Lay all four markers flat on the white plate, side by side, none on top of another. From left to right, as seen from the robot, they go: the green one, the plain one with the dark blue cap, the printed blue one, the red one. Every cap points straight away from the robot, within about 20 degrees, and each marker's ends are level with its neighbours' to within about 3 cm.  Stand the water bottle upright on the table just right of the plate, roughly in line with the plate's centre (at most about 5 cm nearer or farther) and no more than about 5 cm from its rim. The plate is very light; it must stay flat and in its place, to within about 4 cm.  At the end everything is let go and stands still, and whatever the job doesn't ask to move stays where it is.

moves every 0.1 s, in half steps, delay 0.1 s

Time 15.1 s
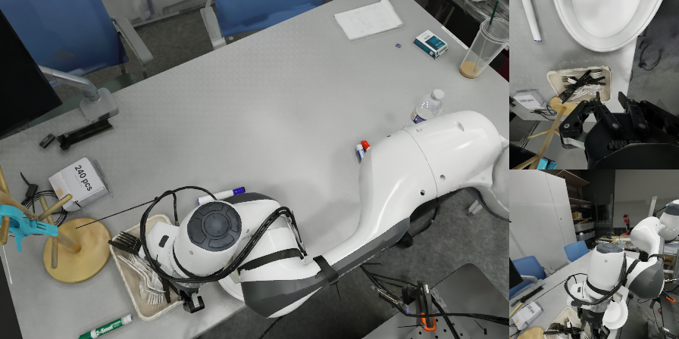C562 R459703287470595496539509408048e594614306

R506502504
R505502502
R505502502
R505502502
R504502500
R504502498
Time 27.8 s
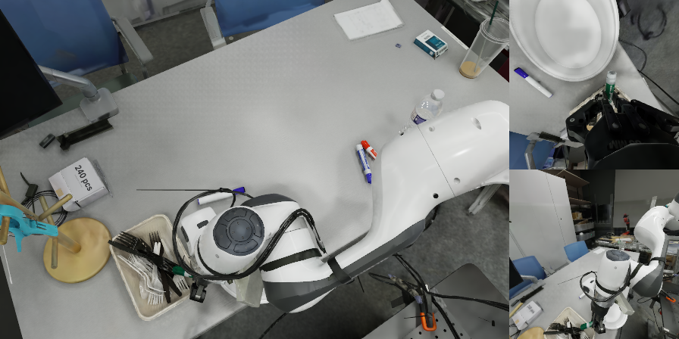C562 R471711296472596505472497404018e596600300

R562494529508538503490
R564502528508542503490
R562508529508546503490
R546506523509538505490
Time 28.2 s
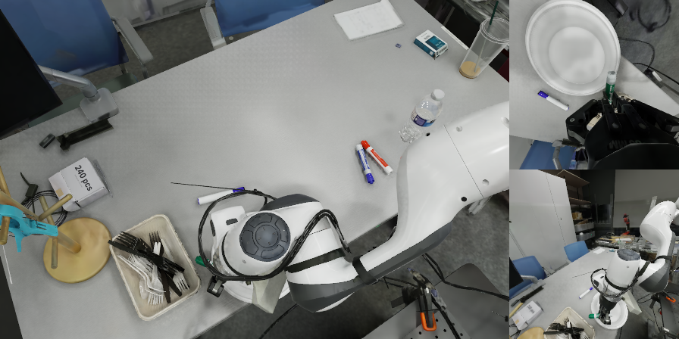C562 R482713299475596511453498412018e601596297

R540510519509536505490
R533512518509536505490
R531514519508536503490
R518506516508526503490
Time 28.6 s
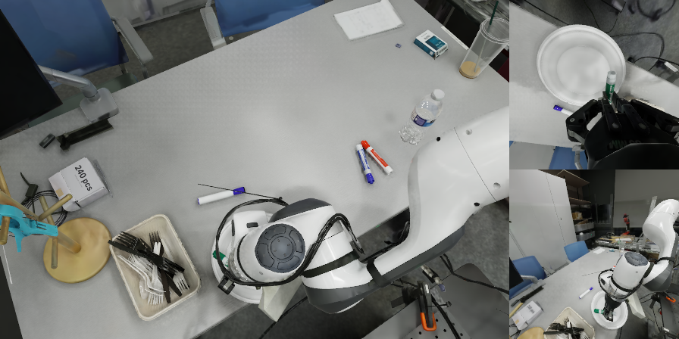C562 R488717301478596515438498422018e602594296

R511506515508522503490
R507504515508520503490
R504506514508520503490
R502508514508520503490
